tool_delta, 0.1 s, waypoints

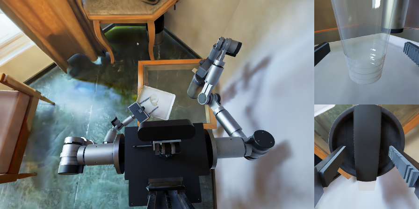R 277 962 502, 1 100 1, 65 -1 76, 52. L -52 1233 402, 79 6 62, 62 0 -79, 92. Camera 1281, -1 95 30, 100 2 0

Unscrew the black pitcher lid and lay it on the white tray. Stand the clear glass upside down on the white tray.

R499500509500500500493 L502499518500500500494
